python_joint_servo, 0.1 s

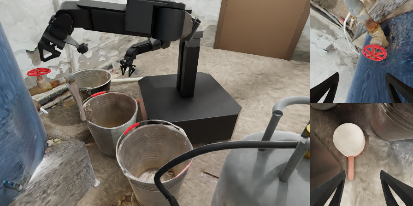R joints 14 43 4 -98 -31 40 47, 390 -304 270, 32 37 -87, 76 -65 0, 59. L joints 118 -62 -112 81 -64 -14 51, 675 393 719, 63 -25 -74, 8 96 -26, 77. Torso joints 300. Base. Camera 423 1118 956, -15 -81 -56, -98 18 0
right.servo_j([0.249, 0.745, 0.066, -1.713, -0.546, 0.695, 0.815])
right.gripper.move(0.059)
left.servo_j([2.058, -1.074, -1.950, 1.419, -1.112, -0.243, 0.895])
left.gripper.move(0.077)
torso.move(0.300)
base.move(0.000, 0.000, 0.000)

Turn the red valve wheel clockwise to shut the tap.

right.gripper.move(0.060)
left.servo_j([2.066, -1.076, -1.948, 1.431, -1.112, -0.247, 0.898])
left.gripper.move(0.078)
